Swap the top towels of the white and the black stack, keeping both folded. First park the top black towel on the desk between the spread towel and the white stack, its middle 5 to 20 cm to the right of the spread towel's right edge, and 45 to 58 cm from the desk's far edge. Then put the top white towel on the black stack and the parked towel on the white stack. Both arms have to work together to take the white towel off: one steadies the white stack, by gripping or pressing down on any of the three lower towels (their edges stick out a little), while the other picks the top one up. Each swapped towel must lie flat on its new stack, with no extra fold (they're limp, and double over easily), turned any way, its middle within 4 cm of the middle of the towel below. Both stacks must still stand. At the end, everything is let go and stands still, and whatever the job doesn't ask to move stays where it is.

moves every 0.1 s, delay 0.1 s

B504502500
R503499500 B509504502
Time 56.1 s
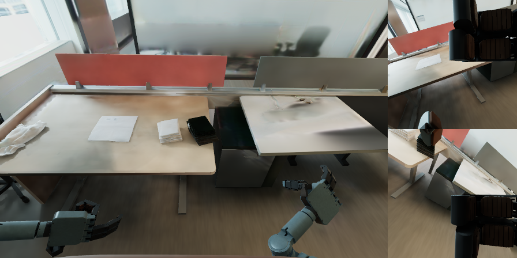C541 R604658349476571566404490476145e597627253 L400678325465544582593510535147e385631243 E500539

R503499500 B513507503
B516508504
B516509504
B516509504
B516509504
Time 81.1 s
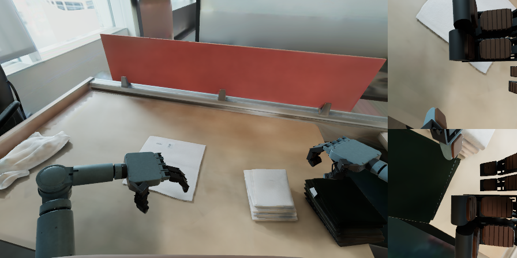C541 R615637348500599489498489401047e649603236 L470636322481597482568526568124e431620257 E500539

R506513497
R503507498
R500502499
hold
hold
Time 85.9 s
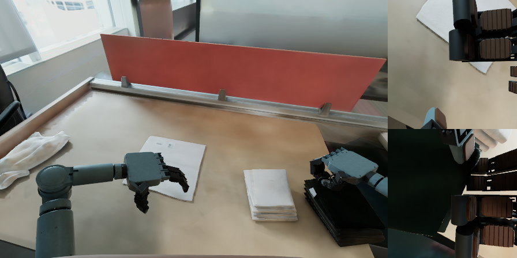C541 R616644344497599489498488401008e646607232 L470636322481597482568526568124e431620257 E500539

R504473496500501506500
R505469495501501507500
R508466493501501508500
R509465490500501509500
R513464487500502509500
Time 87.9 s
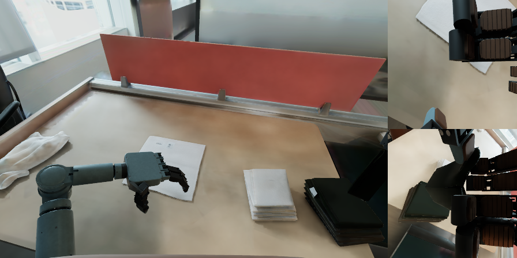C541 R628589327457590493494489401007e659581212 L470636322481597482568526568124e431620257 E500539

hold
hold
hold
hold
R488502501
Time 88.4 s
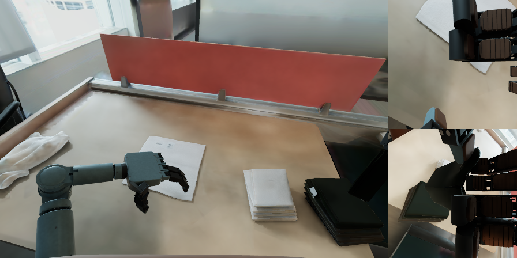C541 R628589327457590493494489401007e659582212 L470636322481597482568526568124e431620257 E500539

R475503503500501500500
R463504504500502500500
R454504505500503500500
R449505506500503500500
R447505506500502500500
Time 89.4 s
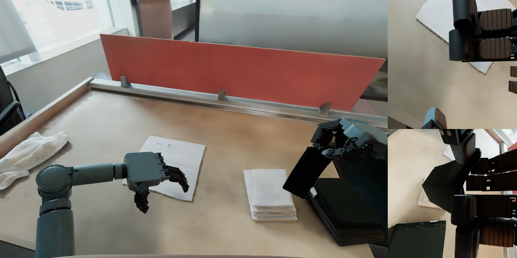C541 R580595334457590497482489402007e653593237 L470636322481597482568526568124e431620257 E500539

R445502507501502501500
R444503506501502501500
R444505504500503501500
R450514498
R458521494
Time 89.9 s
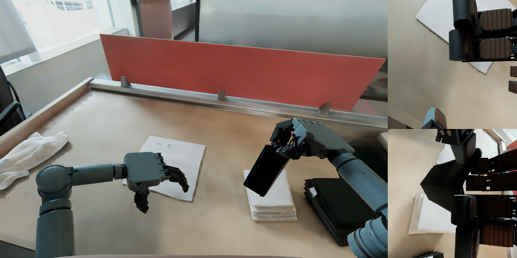C541 R552598337457590501477490403007e634607262 L470636322481597482568526568124e431620257 E500539

R470532493
R476537492
R481536505
R484531517
R487525525
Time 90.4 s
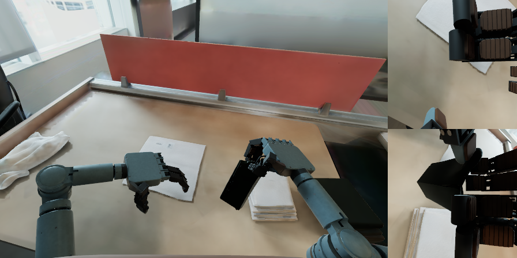C541 R540616338456590500477489403006e623614264 L470636322481597482568526568124e431620257 E500539

R487521529500500498500
R488518530500500496500
R488516529499500494500
R488516528499500494500
R488517528499499495500
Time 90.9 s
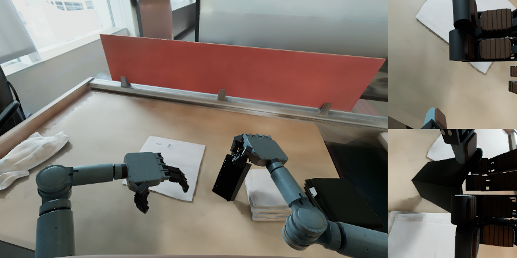C541 R533626354463593499476490403006e615612272 L470636322481597482568526568124e431620257 E500539

R488520526499499494500
R489522526499500493500
R490523524498500494500
R490523522498499494500
R491525520499499493500
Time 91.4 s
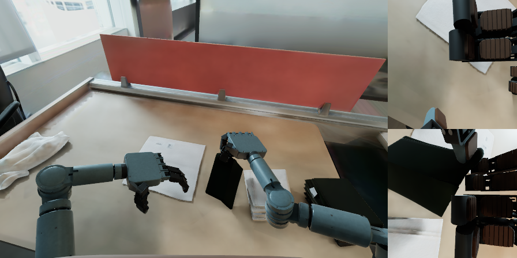C541 R527639368474596495476489403006e604609279 L470636322481597482568526568124e431620257 E500539

R493526518499499492500
R493527515498499492500
R493528514498500493500
R494526511499499494500
R496523508499499494500
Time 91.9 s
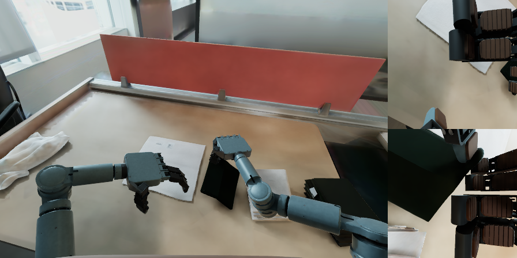C541 R523654376487599492477489403006e592607283 L470636322481597482568526568124e431620257 E500539

R498523506499500494500
R497524504499499495500
R498522503499499495500
R500521503499500495500
R499511502
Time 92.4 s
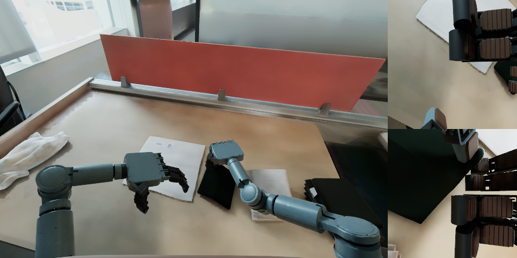C541 R522666378496599489476489404006e583606283 L470636322481597482568526568124e431620257 E500539

R501502501
R500498502500500500526
R501495504500500500526
R501492504500500500529
R501490504500500500520
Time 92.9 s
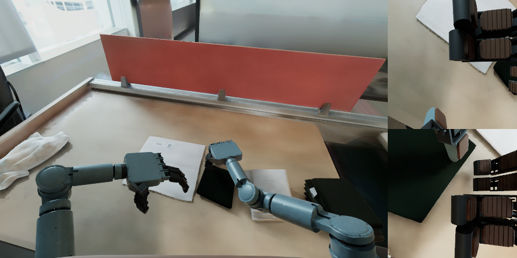C541 R522665379498599489476489403038e581606283 L470636322481597482568526568124e431620257 E500539

R500494503500500500508
hold
hold
hold
hold
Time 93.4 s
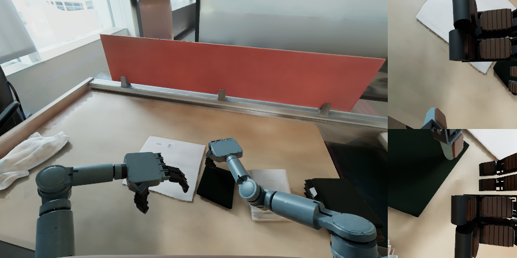C541 R523663380498599489476489403045e582605284 L470636322481597482568526568124e431620257 E500539

hold
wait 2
R500489500
R500478500
R499467499
R500460499 Le491505499
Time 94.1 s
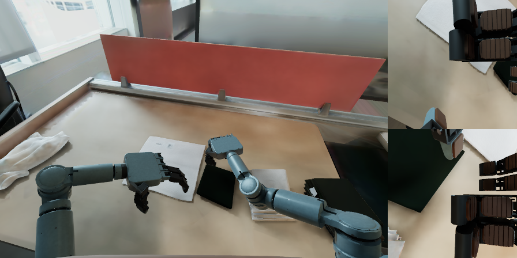C541 R522654380499599489477489403045e588604285 L470636322481597482568526568124e431620257 E500539

R511460496500498502500 Le489506499
R524464493500497502500
R540480488500495502500 L512502497
R552495485500493501500 L525503493500499500500
R558501485500494499500 L538504489500498499500
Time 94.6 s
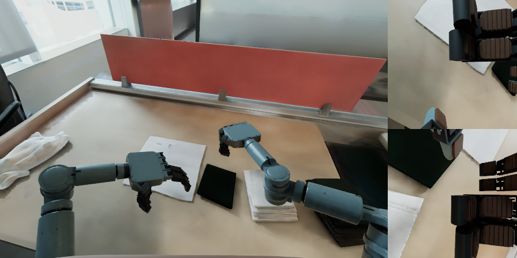C541 R541640374498599489486489402046e612602281 L477637321481597483567526569124e433619253 E500539

R558501485500494500500 L547505487e508501476
R557502485500494500500 L554506483499499499500e505501476
R557502485500495499500 L558507482500498500500
R550503487500495499500 L561506481
R543504489500494499500 L562506480499499499500e509494484
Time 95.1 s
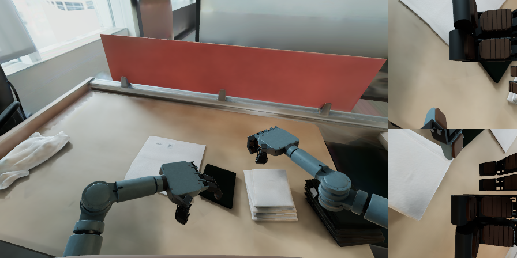C541 R567640366499599489498489401046e633603269 L503640315482597482565525572124e440617243 E500539

R529513491500497499500 L562507480499498499500e505495490
R514511497e493518485 L534505487e499501497
R508514496 L533505487500499499500
R505509497e490515490 L526505492e498501502
R501510499 L528503489e498501506
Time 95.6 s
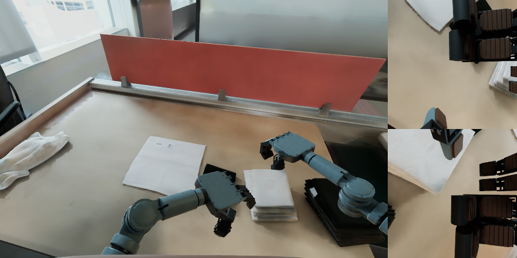C541 R576646363501599489500489401046e633611258 L526642307484597480563526573124e444613239 E500539

R499507500e490510496 L519506494e496502507
R499503499e496505498 L506503494e491506507
R499507499 L519506493500498500500
R499507500 L531512492
R499503500 L529514492e498497519
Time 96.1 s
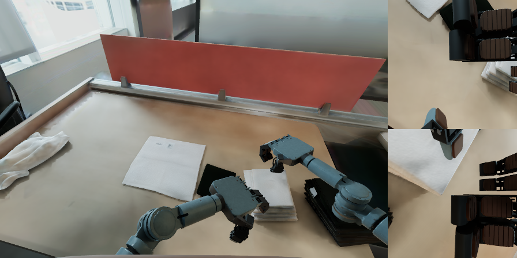C541 R576648364500599489500489401046e630615256 L539645304484597481562525575124e444612244 E500539

L518518497e490503525
L508519503
L502513501
L498507499
L498505499
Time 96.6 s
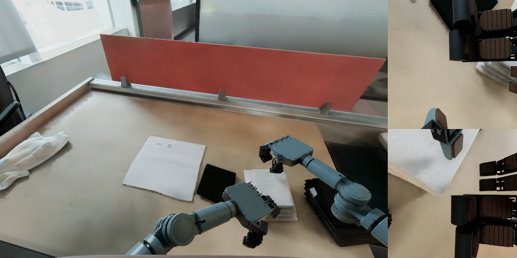C541 R576648364500599489500489401046e629615256 L543650305484597481562525574124e443611249 E500539

L498505499
L498505499
L498505498
L499503499
hold
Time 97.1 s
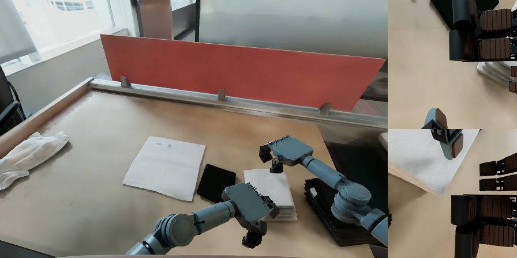C541 R576648364500599489500489401046e628615256 L543650305484597481562525575124e443612250 E500539

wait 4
R500503501500499500500 L500506500
R499506502 L501512500
R498507502500499501500 L501511503
R499507502 L500508507
R499504501 L500505507
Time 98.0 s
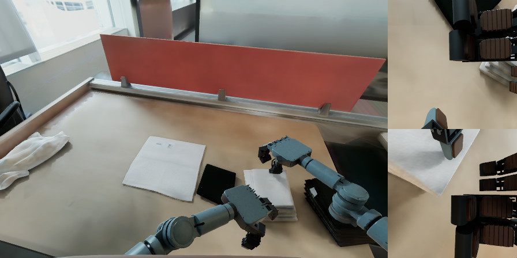C541 R576651365500599490501490401046e626617256 L543655306484597480561525575124e440612254 E500539

L500504505
L500506503e493497517
L500510501e491496520
L499506501
L499502500
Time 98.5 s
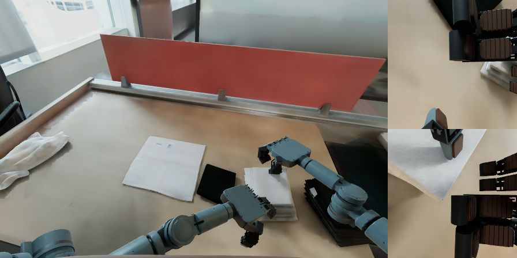C541 R576651365500599490501490401046e625618256 L543657308484597481562525575125e438610261 E500539

hold
hold
hold
hold
L500501501
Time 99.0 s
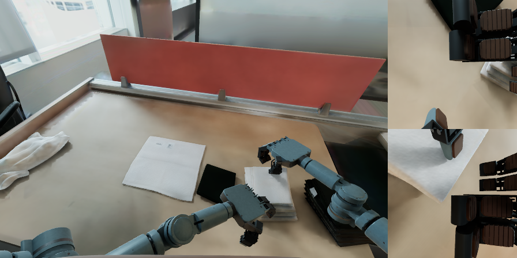C541 R576651365500599490501490401046e625618256 L543657308484597481561525575125e438610262 E500539

L500502501
L500502501
L501502502
L500502501
L500500500
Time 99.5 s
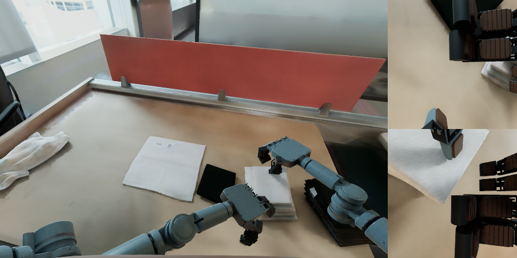C541 R576651365500599490501490401046e625618256 L543658309484597481561525575125e438609264 E500539

hold
hold
hold
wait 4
R500502500
R500503500
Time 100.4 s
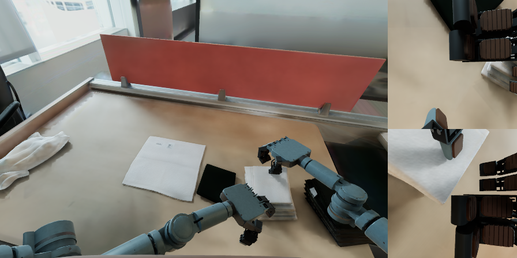C541 R576651365500599490501490401046e624618256 L543658309484597481561525575125e437609264 E500539

R500502500
hold
R500502500
R500503500
R499502500
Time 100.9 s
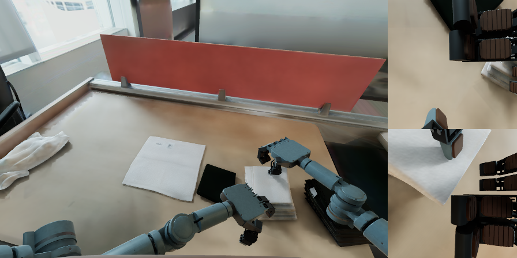C541 R576652365500599490501490401046e623619255 L543658309484597481561525575125e437609264 E500539

R500500500
R500500500
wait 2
R499501498500500500491
R499503496500500500491
R499504495500500500489
R499504495500500500491
